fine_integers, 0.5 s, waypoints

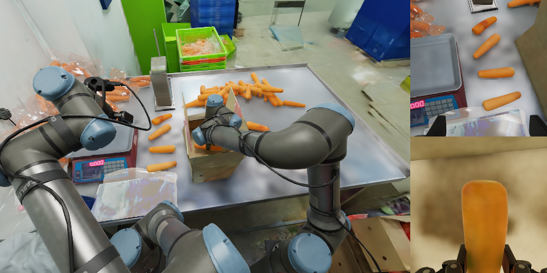R 543 32 72, -10 8 -99, -99 8 11, 39. L 370 365 429, 48 1 -88, 0 -100 -1, 88. Camera -112 24 935, 64 3 -77, 3 -100 -1
54338,3161,7192,21051,-22944,-1935,3912,37011,36456,42920,-30353,14,-7778,8759

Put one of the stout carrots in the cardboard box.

54502,3301,4202,20800,-23024,-1982,0,37010,36457,42919,-30353,15,-7778,8760
